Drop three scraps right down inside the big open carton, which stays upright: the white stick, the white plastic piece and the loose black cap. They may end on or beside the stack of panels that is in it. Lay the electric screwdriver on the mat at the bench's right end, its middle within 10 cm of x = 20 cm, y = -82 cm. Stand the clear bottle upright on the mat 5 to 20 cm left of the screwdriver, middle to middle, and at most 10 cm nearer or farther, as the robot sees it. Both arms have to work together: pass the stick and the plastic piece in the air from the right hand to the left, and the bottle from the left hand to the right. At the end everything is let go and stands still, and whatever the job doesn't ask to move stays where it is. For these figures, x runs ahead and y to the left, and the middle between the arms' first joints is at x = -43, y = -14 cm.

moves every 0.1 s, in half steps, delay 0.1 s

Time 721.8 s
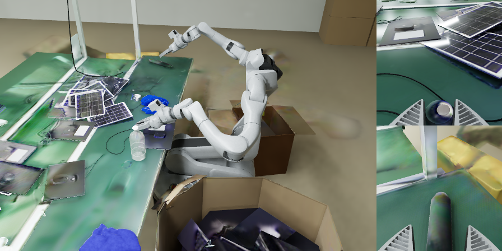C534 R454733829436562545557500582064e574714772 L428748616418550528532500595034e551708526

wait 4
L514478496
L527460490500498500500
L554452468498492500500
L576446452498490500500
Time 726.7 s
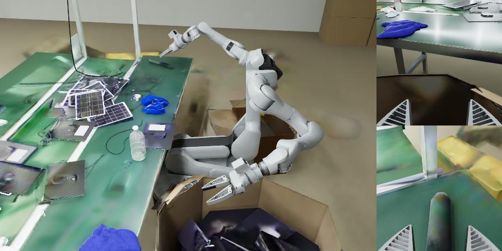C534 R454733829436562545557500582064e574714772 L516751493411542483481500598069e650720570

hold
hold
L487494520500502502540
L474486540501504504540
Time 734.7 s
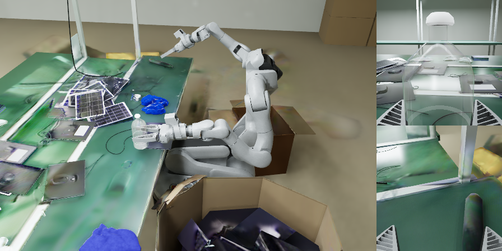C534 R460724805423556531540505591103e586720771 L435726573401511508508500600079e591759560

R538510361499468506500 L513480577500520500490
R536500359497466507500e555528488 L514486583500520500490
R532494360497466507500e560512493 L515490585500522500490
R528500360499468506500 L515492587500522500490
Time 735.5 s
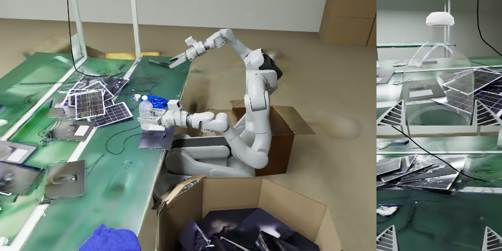C534 R471718751411545493496507600103e602729767 L441721606408511537537500593079e586758556

R506486364499470510500 L512500583500524500490e474488478
R500482363499470510500 L510502583500526500490
R496476365499472510500e497482509 L510504581498526500490
R490474364499472510500e494470515 L510504579498524500490
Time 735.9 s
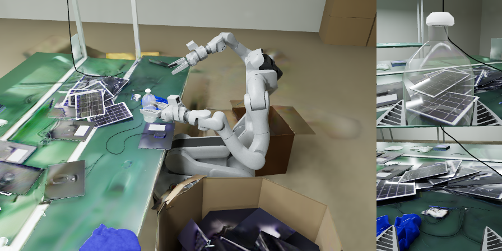C534 R471715723412539474475507597103e602729767 L444721624416511553553500585079e580756553

R489486360499470508500 L510502581500524500490
R488482362499470510500 L509500577500524500490
R486474365500472512500 L509500572500524500490
R486472365502472512500 L507500560500518500490
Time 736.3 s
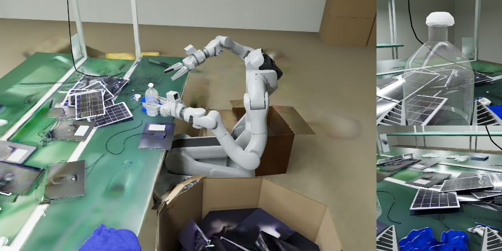C534 R469712692417533454454506588103e597720771 L447721642428511568568500573079e572754551

R486470365502472512500 L503500550500514500490
R485470373502472514500 L504498540500512500490
R484472381502474514500e432410520 L500500530500510500490
R487478413503482510500e415492502 L500500516500506500490
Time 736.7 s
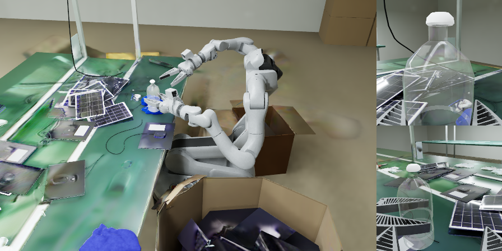C534 R467712668426529440438505579103e588709774 L448721651434511574575500567079e567753550

R487454423502484514500e399552485 L499500504
R489444439502488514500e417548484
R497446456500490512500e446524488
R500464484499496510500
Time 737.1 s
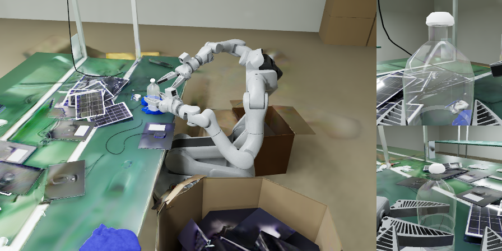C534 R465707659428526436433501575103e579711774 L448721651434511575575501566079e566752550

R499492496
R501500496
hold
hold
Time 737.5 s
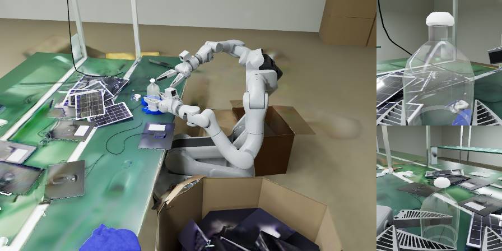C534 R465706659428525435433500574103e576713773 L448721651434511575575500566079e566752550

hold
R488506486
R474510474
R456502462e416560452
R447500455e411558443
R448504447
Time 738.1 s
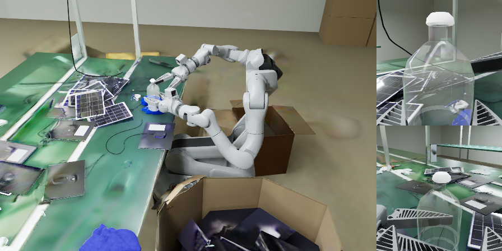C534 R459710654428526436433500575103e567720767 L448721651434511575575500566079e566752550

R446502447
R455500458
R465498467
R482498485500500500462
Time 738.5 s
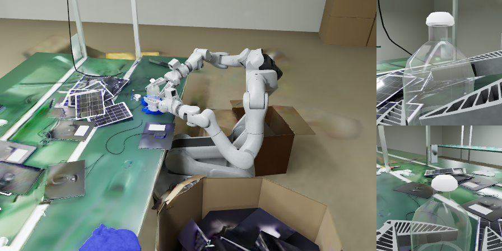C534 R450713645428525435433500574103e555727758 L448721651434511575575500566079e566752550

R493496495500500500462
R498498500500500500479
R500498500500500500487
R500498500500500500488
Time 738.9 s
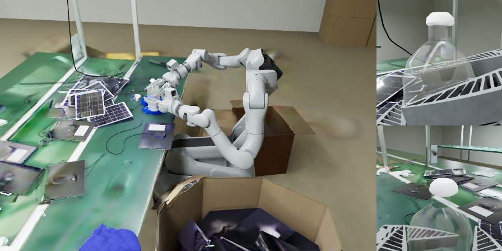C534 R448712643428525435433500574079e552728756 L448721651434511575575500566079e566752550

R500498500500500500488
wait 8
L500502500500500500530
L500502500500500500530
L500502500500500498522
hold
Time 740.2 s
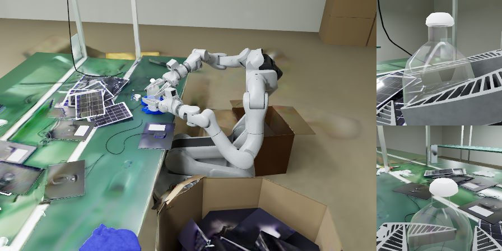C534 R448712643428526435433500574079e552728756 L448721651435511575575500566105e566752550

hold
hold
hold
L514496486
L526494470
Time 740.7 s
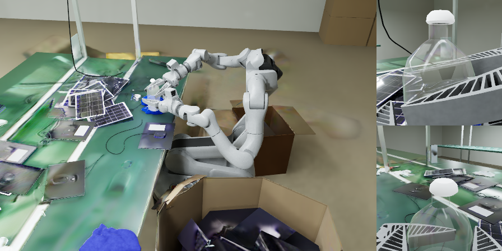C534 R448712643428526435433500574079e553727756 L448720650434511574575500566107e568752550

R489498522 L546498457
R478494544 L555500449
R462494586500504500490 L549504460
R457496616500508500490 L540506472
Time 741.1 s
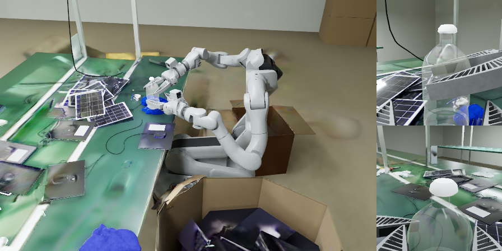C534 R446711649429525435432500574079e555726759 L455718641434511574575500566107e576752547

R464502639502514500490 L522506487
R477508645502518498490 L510508499
R490516647502520498490e587478540 L505504503
R495522646502522498490e590482531 L505502503
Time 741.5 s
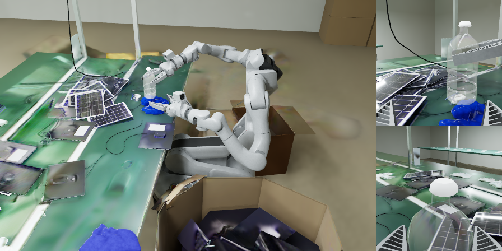C534 R440707675422524442440499580079e567719768 L459719638434511574575500566107e581751546

R501536641501522494490 L504502501
R502540639501522492490 L502502502
R501536641501522494490e567508502
R502544639501522494490e544550485
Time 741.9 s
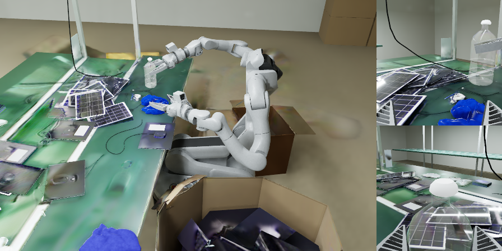C534 R439705704414523454453498588079e584714773 L459719638434511575575500566107e581751546

R502550639497522492490
R502540637497520492490
R501532641499522494490
R501526641499522496490e514532488
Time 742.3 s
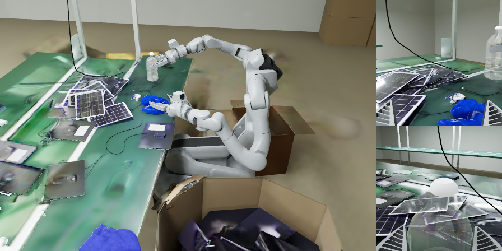C534 R438709732408524468467499594079e590721771 L459719638434511575575500566107e581751546

R500522639499522496490e508528489
R499514640498522498490
R500516639500520500490
R504526635500518498490
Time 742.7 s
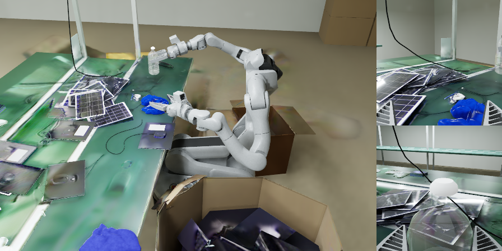C534 R438711760405525482482499598079e592725769 L459719638434511575575500566107e581751546

R506534620500516498490
R508540608500512500490
R510550598500510500490
R514556595498510498490
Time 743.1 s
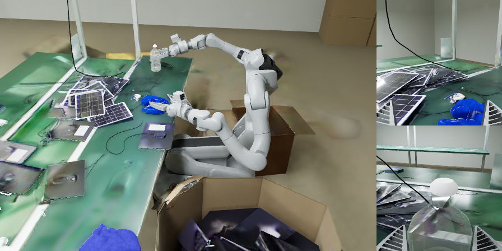C534 R439717784404525492491499600079e595726769 L459719638435511575575500566107e581751546

R512552579498506498490
R510548567500506500490
R506536542
R505526519
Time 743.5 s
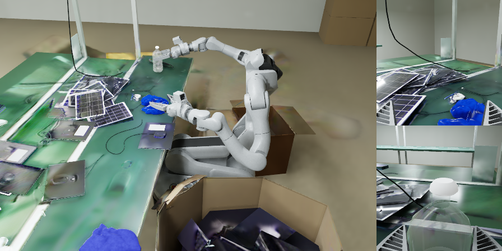C534 R441726799403525497496500600079e596728768 L459719638435511575575500566107e581751546

R503520506
R502520502
R500516500
R500510500
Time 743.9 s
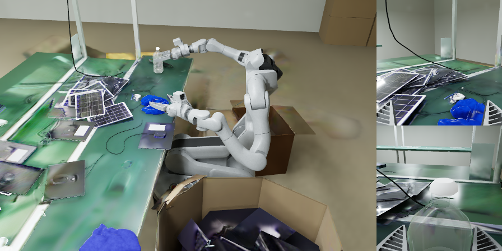C534 R441728800403525497497500600079e597729767 L459719638435511575575500566107e581751546

R500506498
hold
hold
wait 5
R502500500500500500514
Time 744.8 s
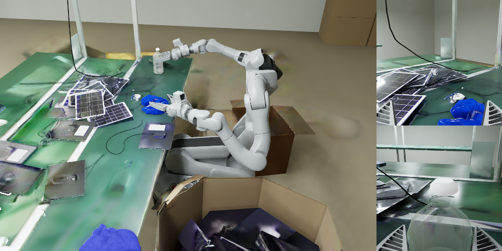C534 R441729800403525497497500600079e597730767 L459719638435511575575500566107e581751546

R502500500500500500512
R500500502500500500509
hold
hold
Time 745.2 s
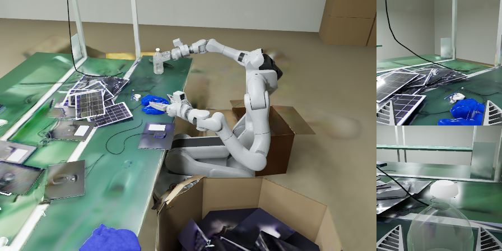C534 R441729800403525497496500600088e597730767 L459719638435511575575500566107e581751546

hold
R500500502500500498521
R500500500500500498521
R500500500500500500513
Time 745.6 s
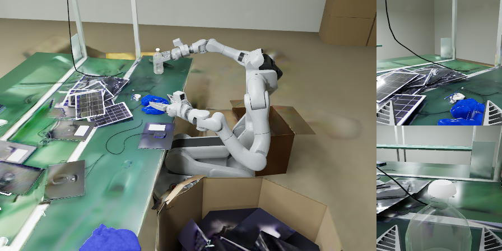C534 R442729800403525497497500600102e597729767 L459719638435511575575500566107e581751546

hold
hold
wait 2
R522496499
R542490500
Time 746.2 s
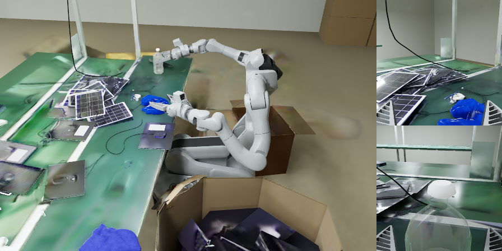C534 R442728801403525497497500600109e598729767 L459719638435511575575500566107e581751546

R567496500
R581498500
R587502499
R587504499
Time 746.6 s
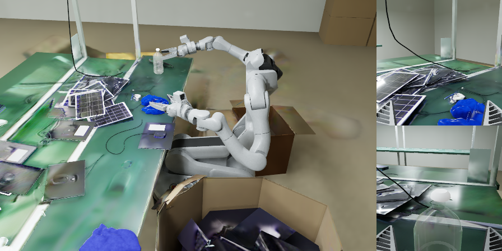C534 R457722801403524497496499600109e607731765 L459719638435511575575500566107e581751546

R571506500
R555508500
R530508500
R512508500
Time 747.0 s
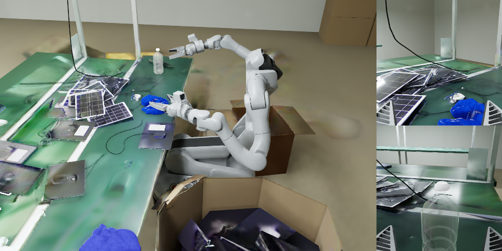C534 R468722801403525497496500600109e614732763 L459719638435511575575500566107e581751546

R502504502
hold
hold
hold
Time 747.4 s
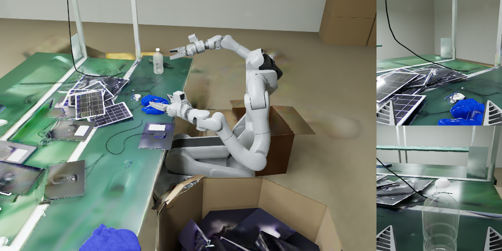C534 R468722801403525496496500600109e615732763 L459719638435511575575500566107e581751546

hold
hold
hold
hold
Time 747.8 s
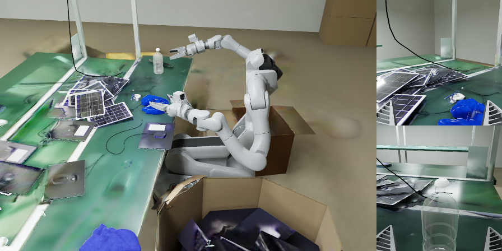C534 R468722801403525497496500600109e615732763 L459719638435511575575500566107e581751546

hold
hold
hold
hold
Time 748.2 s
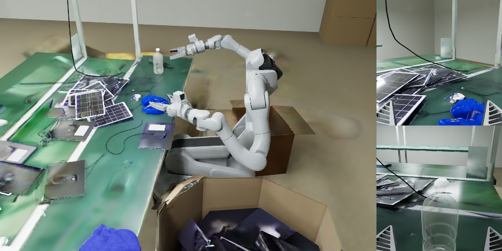C534 R468722801403525497496500600109e615732763 L459719638435511575575500566107e581751546

hold
hold
hold
hold
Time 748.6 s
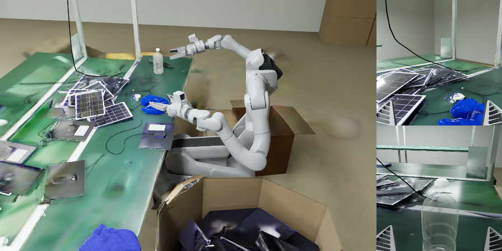C534 R468722801403525497496500600109e615732763 L459719638435511575575500566107e581751546

done
